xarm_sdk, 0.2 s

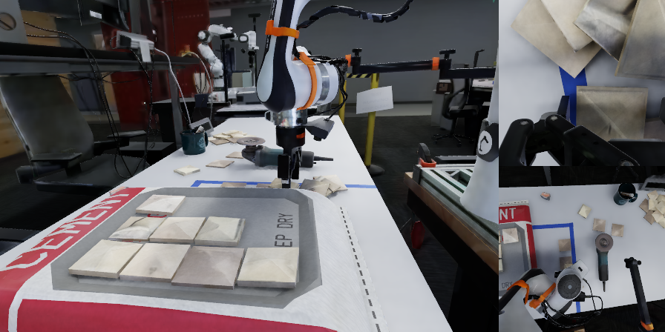R 369 -240 11, 0 0 -100, 18 98 0, 89. Camera 307 488 310, 22 -92 -31, -97 -22 -6
arm.set_servo_cartesian([369.0, -239.5, 11.1, -179.9, 0.0, 169.9])
arm.set_gripper_position(849)

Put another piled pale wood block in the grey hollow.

arm.set_servo_cartesian([373.3, -241.8, 8.5, -180.1, 0.0, 170.1])
arm.set_gripper_position(850)
